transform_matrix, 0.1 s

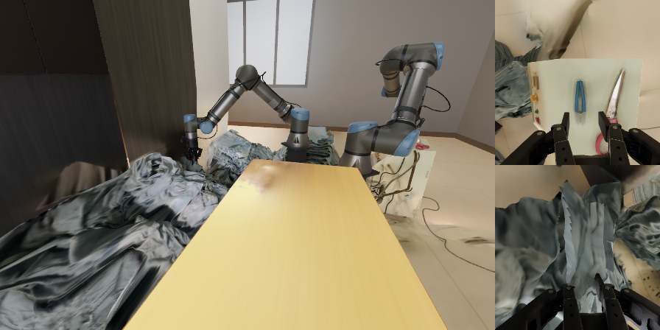R 651 -505 434, 0 1 -100, -93 -38 0, 31. L -715 35 634, -8 0 -100, -67 74 5, 48. Camera 874 908 975, -37 -85 -38, -91 40 0
right matrix: 0.377 -0.926 -0.001 0.651 -0.926 -0.377 0.005 -0.505 -0.005 -0.001 -1.000 0.434; gripper: 0.031
left matrix: -0.741 -0.666 -0.085 -0.715 -0.668 0.744 -0.004 0.035 0.066 0.053 -0.996 0.634; gripper: 0.048

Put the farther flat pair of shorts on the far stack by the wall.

right matrix: 0.376 -0.926 -0.001 0.627 -0.926 -0.376 0.003 -0.507 -0.003 0.000 -1.000 0.489; gripper: 0.000
